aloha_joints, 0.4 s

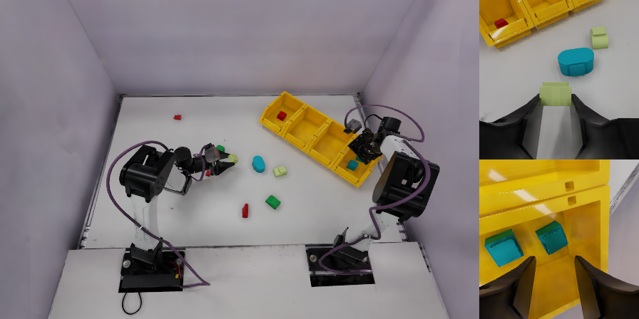R joints -25 102 67 -25 -12 -64, 380 -477 64, 52 -2 -85, 57 -73 37, 42. L joints -19 119 37 78 54 12, 357 50 70, 30 -95 -4, -94 -29 -16, 31. Camera -159 38 931, 51 -2 -86, -2 -100 1
[-0.325, 2.073, 0.651, 1.366, 0.949, 0.204, 0.33, -0.441, 1.777, 1.163, -0.443, -0.206, -1.120, 0.45]

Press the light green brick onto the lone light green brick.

[-0.325, 2.073, 0.651, 1.366, 0.949, 0.204, 0.00, -0.350, 1.670, 1.361, -0.813, -0.207, -1.012, 0.44]
